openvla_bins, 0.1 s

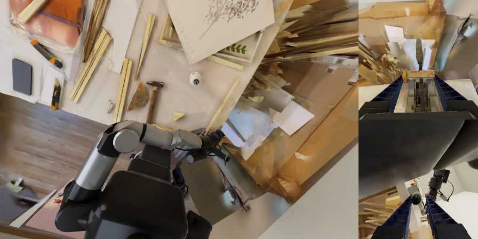R -5 278 919, -9 -85 -52, 32 47 -83, 36. L 224 119 861, 69 4 72, -43 82 37, 78. Camera 769, 1 41 -91

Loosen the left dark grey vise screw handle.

129 129 128 138 100 120 91 128 128 128 128 128 128 124
